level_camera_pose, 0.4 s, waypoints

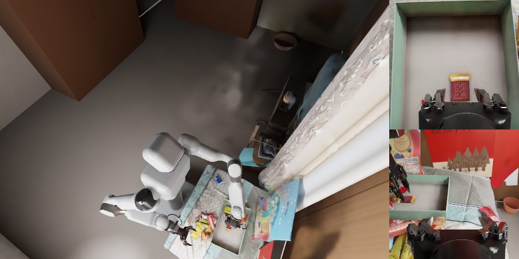R 5 1696 148, 77 57 -29, -35 -1 -94, 88. L 280 1826 252, -9 98 -18, -92 -2 40, 56. Camera 1858, 0 84 54, 100 0 0
R501924287577557471465499406088 L570957313491598482408498540056

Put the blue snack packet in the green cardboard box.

L569943316490598482407497537057
